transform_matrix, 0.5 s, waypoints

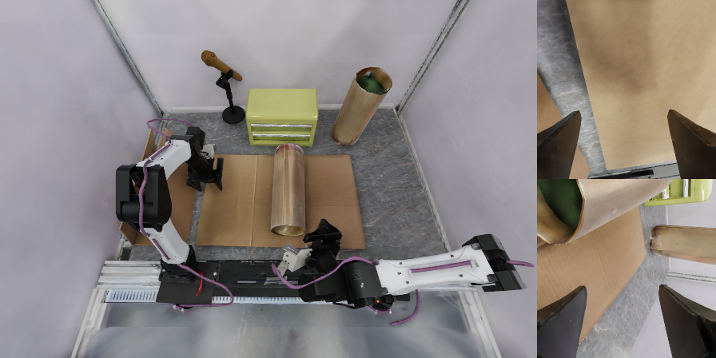R 120 -102 164, 84 36 -41, 49 -16 86, 68. L 306 288 46, 9 -11 -99, 4 -99 12, 78. Camera -98 6 853, 49 7 -87, 8 -100 -3
right matrix: -0.246 0.491 0.836 0.120 0.917 -0.161 0.365 -0.102 0.314 0.856 -0.410 0.164; gripper: 0.068
left matrix: 0.995 0.043 0.092 0.306 0.054 -0.992 -0.115 0.288 0.087 0.119 -0.989 0.046; gripper: 0.078

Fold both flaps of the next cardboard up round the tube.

right matrix: 0.145 0.650 0.745 0.137 0.866 -0.448 0.222 -0.160 0.479 0.613 -0.628 0.159; gripper: 0.077
left gripper: 0.079
